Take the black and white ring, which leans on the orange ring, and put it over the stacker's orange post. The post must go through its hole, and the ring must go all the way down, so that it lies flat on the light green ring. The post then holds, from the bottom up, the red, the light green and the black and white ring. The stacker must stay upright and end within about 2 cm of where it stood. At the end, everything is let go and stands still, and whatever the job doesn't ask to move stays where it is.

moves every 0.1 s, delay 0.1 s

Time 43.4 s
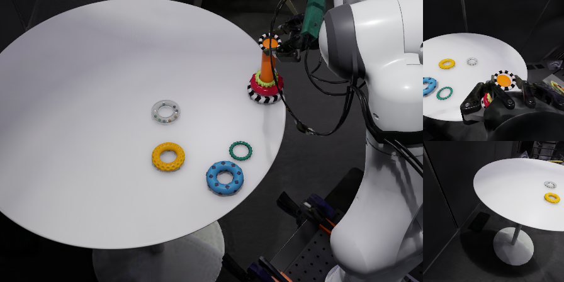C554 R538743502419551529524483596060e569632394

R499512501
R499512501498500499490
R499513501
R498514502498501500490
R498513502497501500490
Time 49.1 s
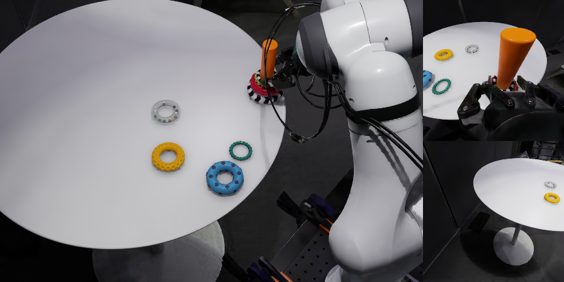C554 R538771502420557521526501596074e564647409

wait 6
R506494498500500499510
R513489496500500499510
R525478493500500499512
R536468488500500500505
R544456482
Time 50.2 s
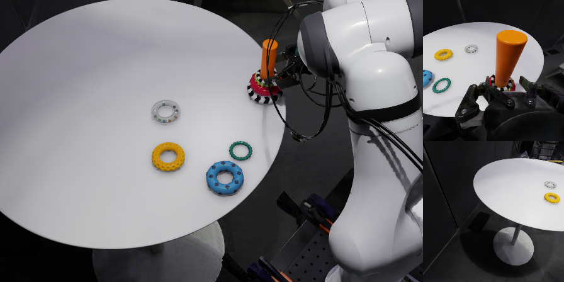C554 R542768502421557522527500596088e566645407

R548448479
R543448478
R535451479
R520467482
R509482485
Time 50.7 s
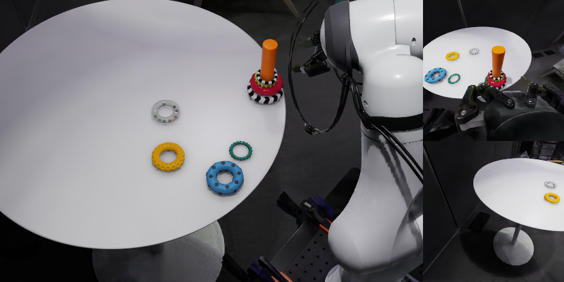C554 R558751499421556523528500596088e572637401

R502494487
R501500489
R501500492
R500499496
R500497499
